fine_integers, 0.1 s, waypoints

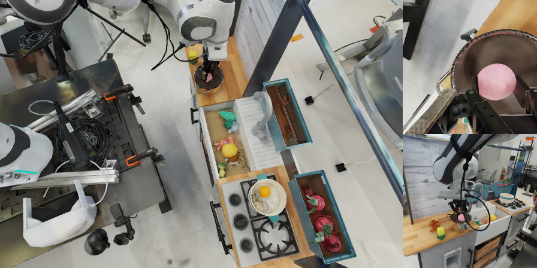R 662 147 67, -18 -12 -98, 85 48 -21, 45. Camera 450 -341 883, 11 30 -95, 93 -35 0
66168,14701,6702,-15274,-26206,2949,4533

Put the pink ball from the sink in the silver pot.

66599,14113,4799,-15241,-26552,3162,479
